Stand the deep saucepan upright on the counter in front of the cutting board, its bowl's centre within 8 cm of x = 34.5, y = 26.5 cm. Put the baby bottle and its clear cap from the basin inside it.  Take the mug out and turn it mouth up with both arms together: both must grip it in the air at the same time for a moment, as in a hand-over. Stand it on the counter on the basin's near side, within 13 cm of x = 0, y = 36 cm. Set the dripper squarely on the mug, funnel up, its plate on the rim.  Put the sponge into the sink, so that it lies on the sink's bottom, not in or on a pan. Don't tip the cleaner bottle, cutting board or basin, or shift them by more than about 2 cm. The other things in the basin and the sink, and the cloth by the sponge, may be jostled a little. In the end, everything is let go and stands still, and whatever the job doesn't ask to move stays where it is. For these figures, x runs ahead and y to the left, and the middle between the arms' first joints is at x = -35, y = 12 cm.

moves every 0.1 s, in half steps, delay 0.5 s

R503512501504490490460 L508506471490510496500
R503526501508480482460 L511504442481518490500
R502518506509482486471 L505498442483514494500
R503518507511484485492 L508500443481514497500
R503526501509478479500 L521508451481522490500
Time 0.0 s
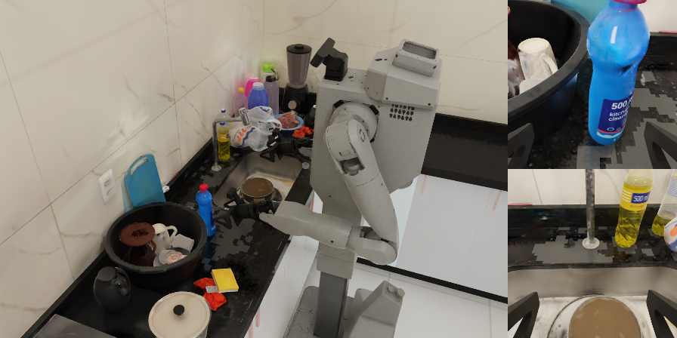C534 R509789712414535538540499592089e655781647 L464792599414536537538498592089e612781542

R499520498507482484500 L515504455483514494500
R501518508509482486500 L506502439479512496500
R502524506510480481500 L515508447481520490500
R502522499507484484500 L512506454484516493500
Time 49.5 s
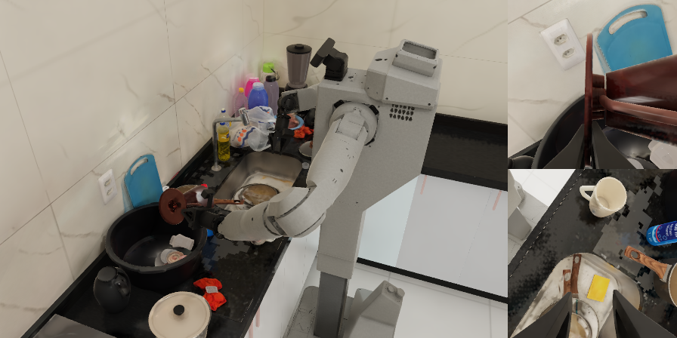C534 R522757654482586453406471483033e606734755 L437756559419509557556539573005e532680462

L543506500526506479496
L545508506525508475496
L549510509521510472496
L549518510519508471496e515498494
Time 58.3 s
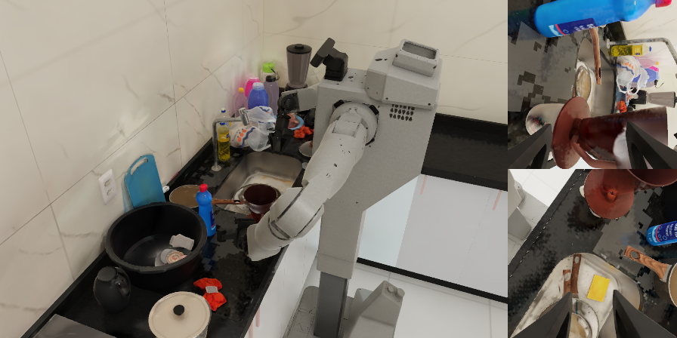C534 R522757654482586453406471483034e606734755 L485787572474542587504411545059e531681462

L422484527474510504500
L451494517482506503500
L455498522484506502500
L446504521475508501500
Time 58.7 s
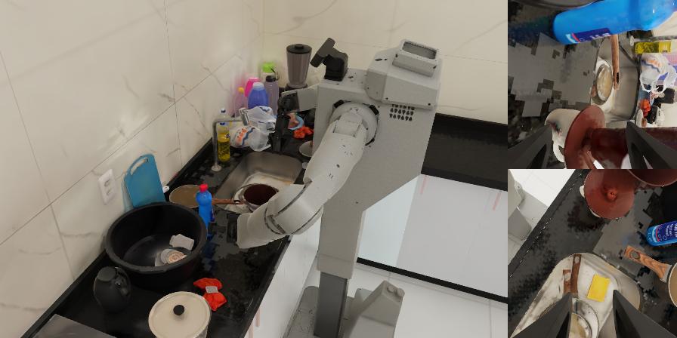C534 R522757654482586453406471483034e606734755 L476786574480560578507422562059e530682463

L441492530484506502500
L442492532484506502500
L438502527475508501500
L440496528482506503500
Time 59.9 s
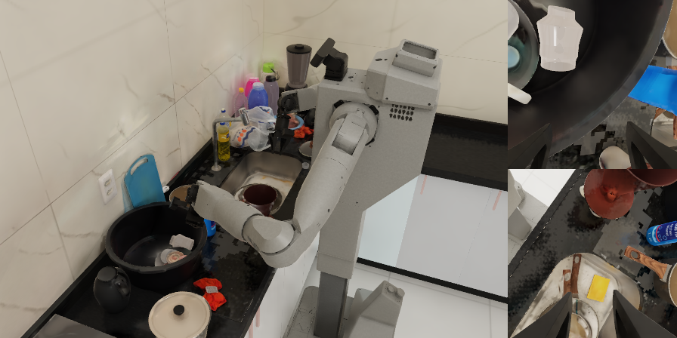C534 R522757654482586453406471483034e606734755 L441787583487591539521464591059e517723478

L431504527486506503500e442504560
L442508521488504503500e452496547
L454508514489504504500
L459506505491502506500
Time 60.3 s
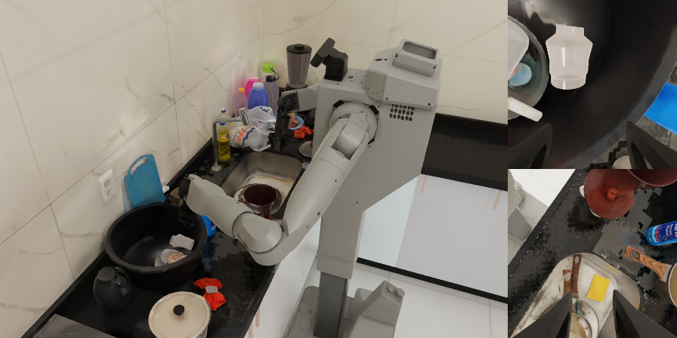C534 R522757654482586453406471483034e606734755 L434790585488596527525477594059e509728488

L474512506494502502500
L483512505494502500500e475476512
L489510504e473466508
L480498504496502501500e475466508
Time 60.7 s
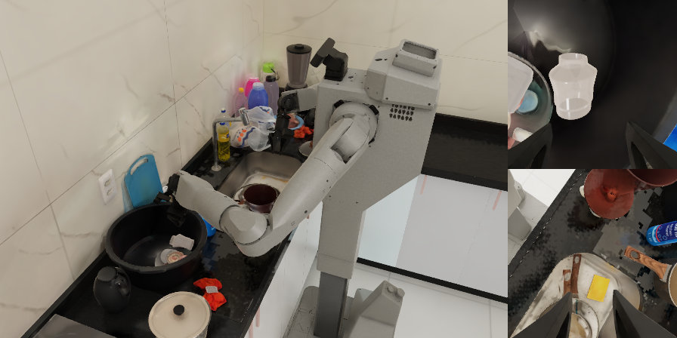C534 R522757654482586453406471483034e606734755 L424794589489598518529486595059e501730497

L468486502
L470488501498498505500
L486504501e480476510
L496508506e483478507
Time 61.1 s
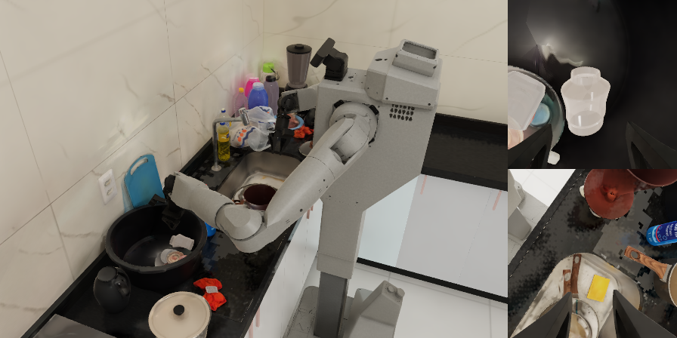C534 R522757654482586453406471483034e606734755 L422800589490599512531491595059e497729500

L490492506
L484480504
L491486504
L498496501
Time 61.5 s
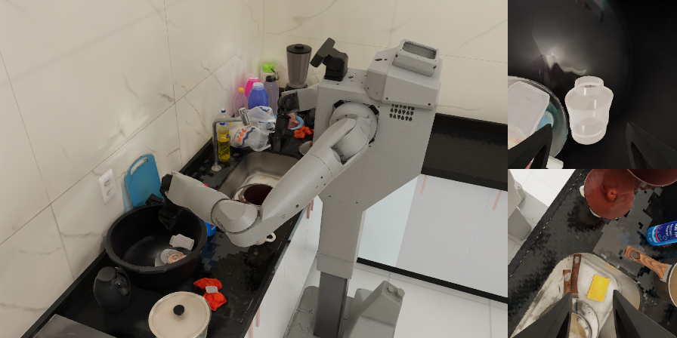C534 R522757654482586453406471483034e606734755 L418799588488599510531494595059e494726502

hold
hold
hold
hold
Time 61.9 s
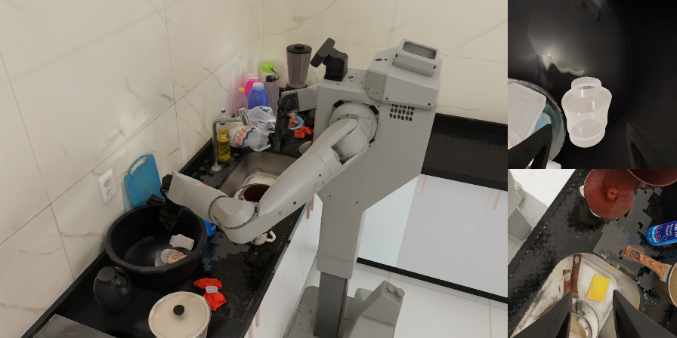C534 R522757654482586453406471483034e606734755 L417799589487599511531493595059e493724503

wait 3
L488528503490500496500
L477554507480498493500
L472570517477498490500
L490542528490500491500e465494553
L493536524493500494500e468482543
L478528509491498499500
L464526501490496502500
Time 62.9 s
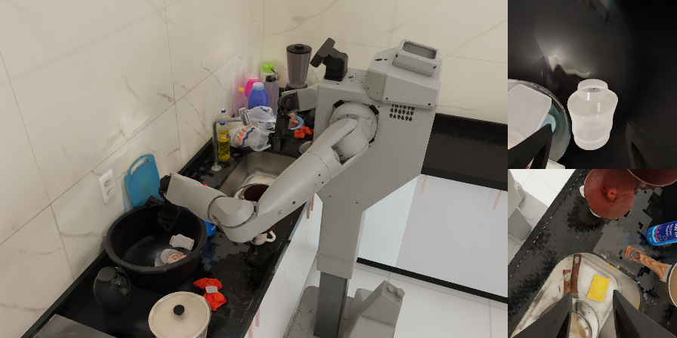C534 R522757654482586453406471483034e606734755 L413804586489599502528501596059e491725506

L487520510
L502524510e482482520
L508528503e484476513
L498518501
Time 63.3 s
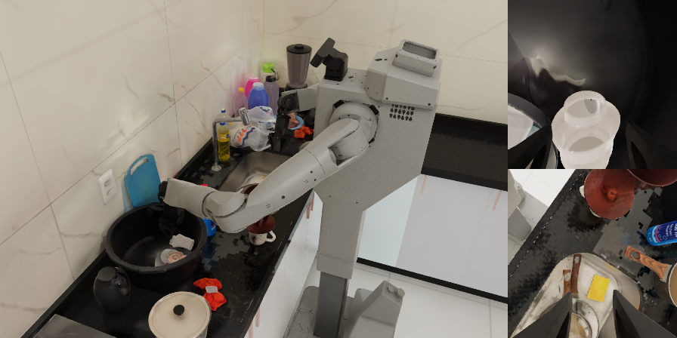C534 R522757654482586453406471483034e606734755 L413815590495600494529507596059e485726517

L489504504
L493504505
L505510502
L512510502
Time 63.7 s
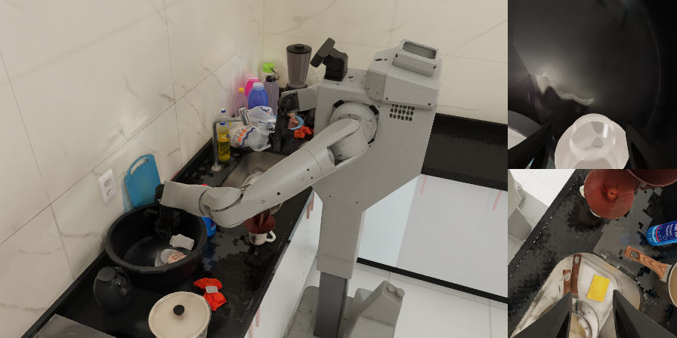C534 R522757654482586453406471483034e606734755 L413821590497600492529509595059e483726521

L516510498
L516510498
L511508496497502499460e497496499
L505506496497500499460e496494501
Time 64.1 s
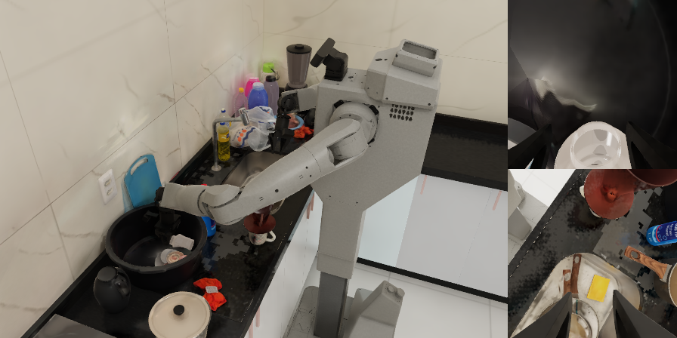C534 R522757654482586453406471483034e606734755 L411821590495600493527509596059e482724521

L504504499497500499460
L503504501500500500461
L502504499500500500461
L502504499500500500461
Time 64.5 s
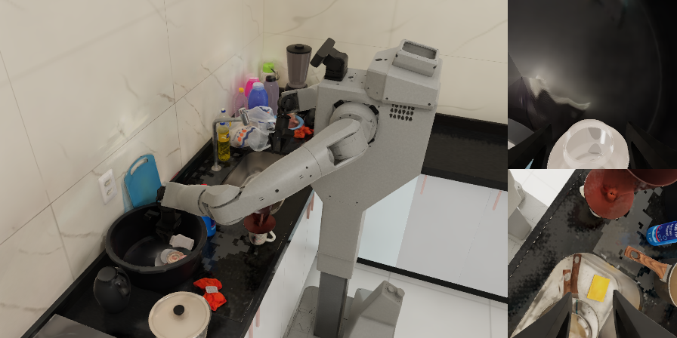C534 R522757654482586453406471483034e606734755 L413822590494600492528509596045e482724521

hold
hold
hold
hold
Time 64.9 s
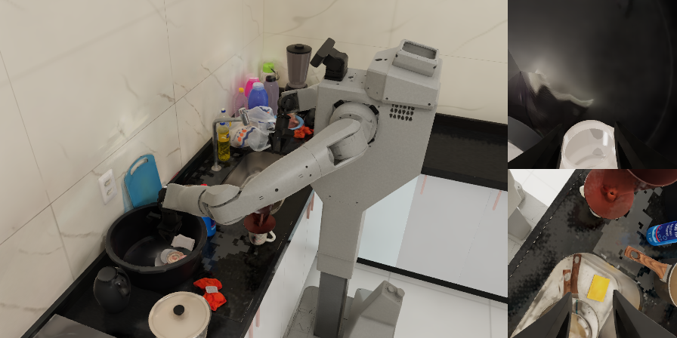C534 R522757654482586453406471483034e606734755 L413823590495600492528509596040e482724521

L486490508
L474480515
L474446517501504504490
L481412516504506505490
L482394514507512512490
L476392505508516520490
L483400500509522522490
L491404504511526523490
L495406509510526526490e515452447
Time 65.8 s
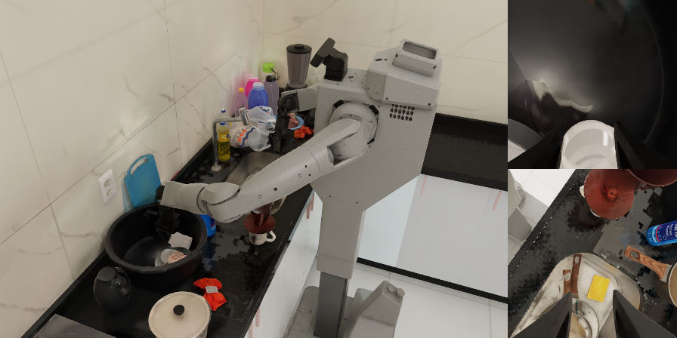C534 R522757654482586453406471483034e606734755 L411816593494600493530508595040e481721521

L494406511510526526490e515452451
L493408526511526528490
L500420539511526528490
L514442551507528517490
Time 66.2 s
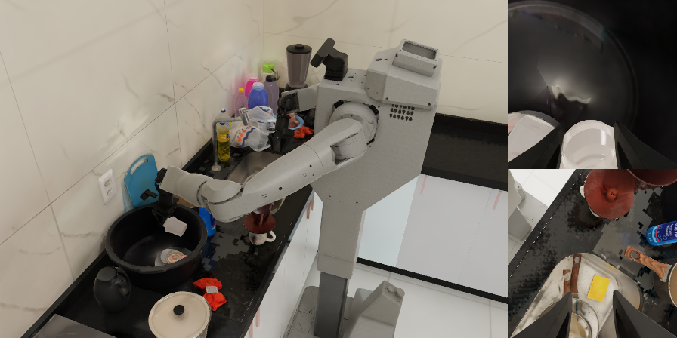C534 R522757654482586453406471483034e606734755 L407796595478598502543508590040e483713512

L519458559503532507490
L513472542501522504490
L514480546500520504490
L521484558497526503490
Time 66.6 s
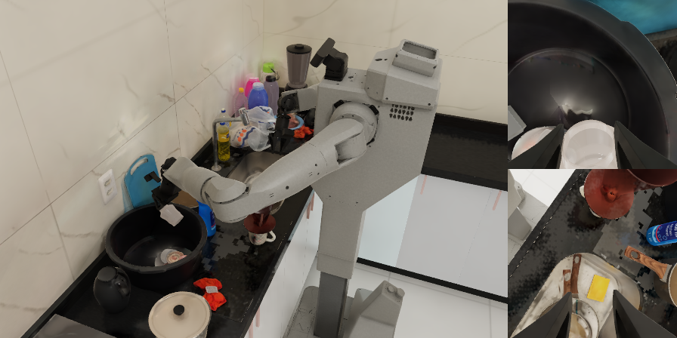C534 R522757654482586453406471483034e606734755 L407780600461591515557511581040e485707504

L520486556497524503490
L522486567499524503490
L525492568499526503490
L524492572497526503490
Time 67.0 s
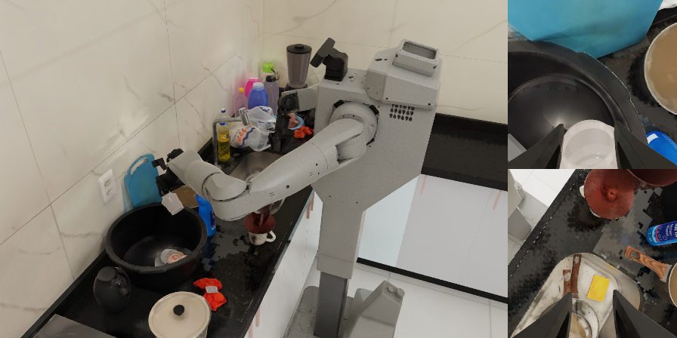C534 R522757654482586453406471483034e606734755 L410774609461589524570511570040e484705505

L517494547498514501490
L515494548499516503490
L520498556497522503490
L519496564498524505490
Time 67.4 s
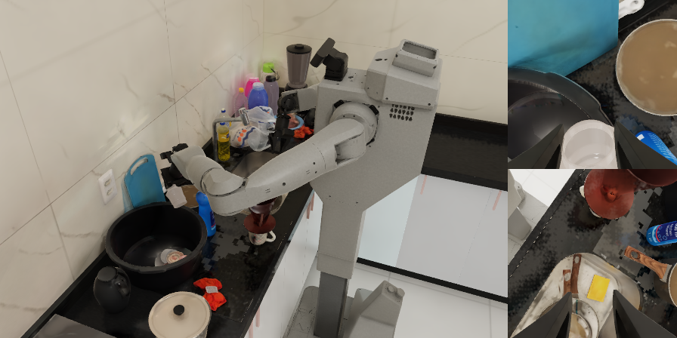C534 R522757654482586453406471483034e606734755 L415773622465589530582514556040e481704510

L526498576499530503490
L526500576500532504490
L515498554500522504490e488508535
L513508549497518499490e490518539
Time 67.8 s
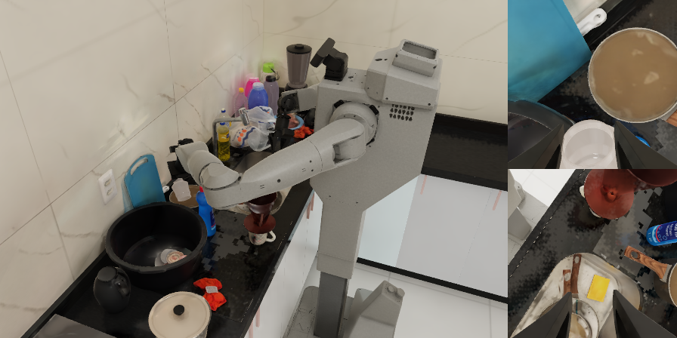C534 R522757654482586453406471483034e606734755 L419774631468589533589516544040e478704517

L521528552496518491490
L524546544494516490490
L531558539494516485490
L522558534493516483490e496534549
